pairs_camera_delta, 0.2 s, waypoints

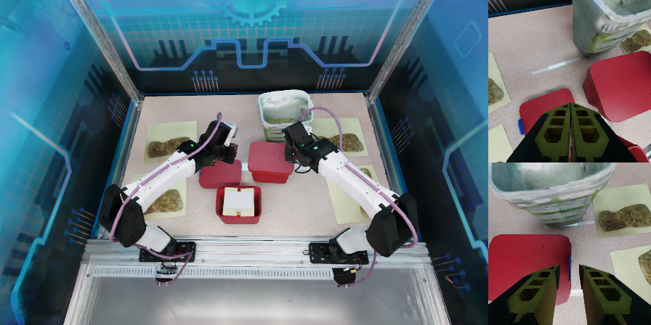R 186 -36 921, 4 -9 99, 100 8 -3, 27. L -47 -46 939, 35 -11 93, 91 27 -31, 0. Camera 975, -4 -48 -88

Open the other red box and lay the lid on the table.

R: grip=+1 | L: position x=+79 y=-4 z=-24 rotation rx=+3.8 ry=+9.7 rz=+9.6
